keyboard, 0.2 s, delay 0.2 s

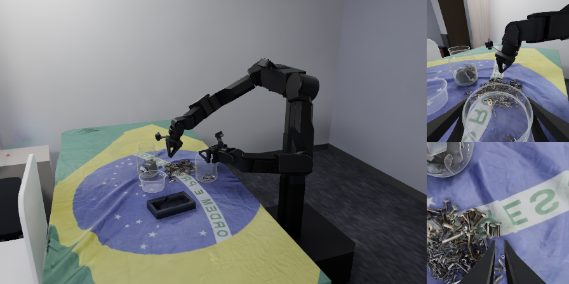R -225 742 1832, -26 96 -11, -39 0 92, 12. L -35 646 1648, -76 8 64, 64 -1 77, 73. Camera 796, 0 34 94, 100 0 0

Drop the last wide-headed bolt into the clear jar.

R> d1 f1 w1 L> x7
